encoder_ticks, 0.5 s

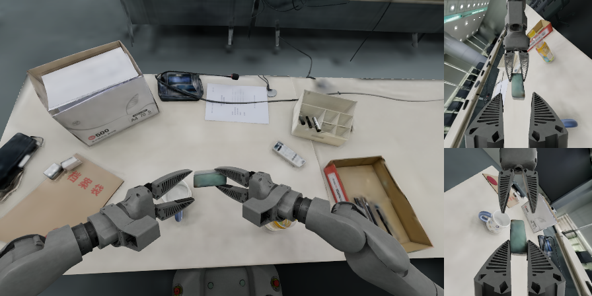R joints -37 -48 -37 -119 -13 -13 36, 530 32 180, 49 70 -52, 73 0 68, 45. L joints 62 60 2 -114 1 -11 -43, 500 127 209, 48 -71 -51, -73 0 -68, 80. Camera 365 63 760, 42 -7 -91, -6 -100 5
1630,1497,1625,692,1895,1904,2455,45,2758,2728,2066,746,2061,1924,1559,80

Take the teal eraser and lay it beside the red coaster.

1630,1497,1625,692,1895,1904,2455,30,2715,2681,2137,766,2104,1946,1591,80
